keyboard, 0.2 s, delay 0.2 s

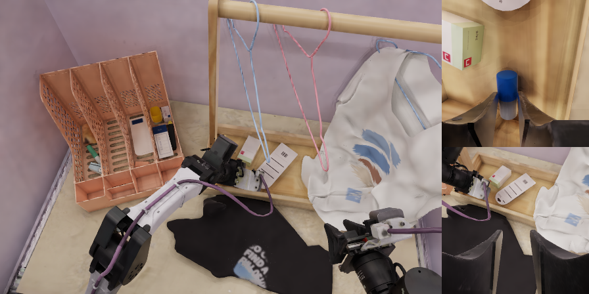R 240 594 139, -19 30 93, 98 1 19, 35. L 26 880 377, 45 84 31, -18 42 -89, 23. Camera 912, 1 88 47, 100 -1 0

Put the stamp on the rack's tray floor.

L> x23
